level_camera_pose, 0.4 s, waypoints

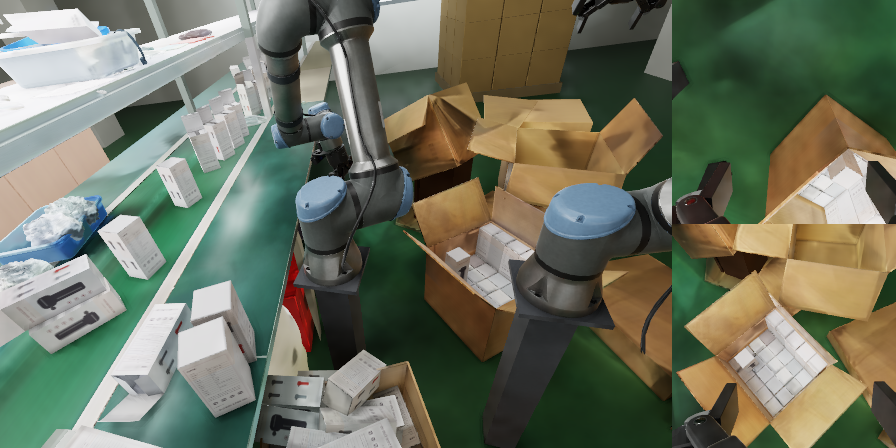R 560 151 809, 13 87 48, 96 2 -28, 87. L -27 627 1068, 24 96 -12, 47 -1 88, 88. Camera 1326, -8 59 80, 99 13 0
R640538452513587548596502472087 L493657517524596488547499588088

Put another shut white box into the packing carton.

L451630505517599499519498598088
